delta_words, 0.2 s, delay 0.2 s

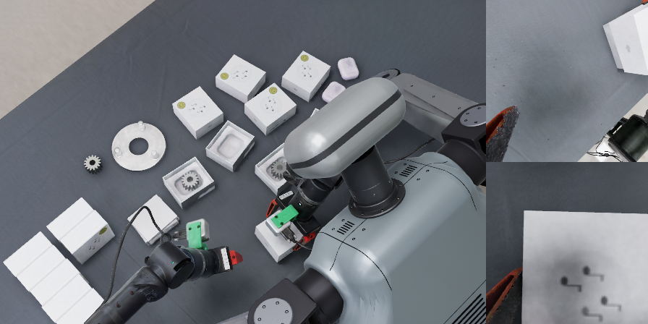R 92 1333 453, -38 88 -27, -60 -1 80, 88. L -53 1258 354, 32 91 27, 92 -37 14, 91. Camera 1390, 0 90 43, 100 0 0

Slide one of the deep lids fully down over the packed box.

R right 1 down 7 near 2 tipaway 0 close 41 L tipaway 0 open 1
